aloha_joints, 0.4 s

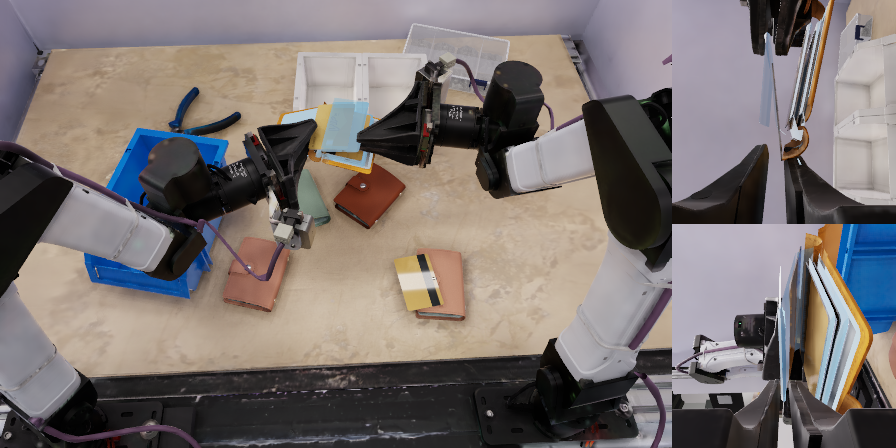R joints 9 105 44 60 -70 90, 325 -75 202, 18 98 -1, -1 0 -100, 6. L joints -34 100 32 72 32 85, 340 2 193, 40 -91 5, -5 -7 -100, 10. Camera -119 -15 702, 53 -2 -85, -4 -100 0
[-0.594, 1.753, 0.555, 1.256, 0.559, 1.488, 0.12, 0.164, 1.824, 0.772, 1.044, -1.221, 1.570, 0.07]

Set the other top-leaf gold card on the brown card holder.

[-0.592, 1.750, 0.556, 1.244, 0.571, 1.491, 0.12, 0.164, 1.829, 0.772, 1.043, -1.224, 1.570, 0.00]
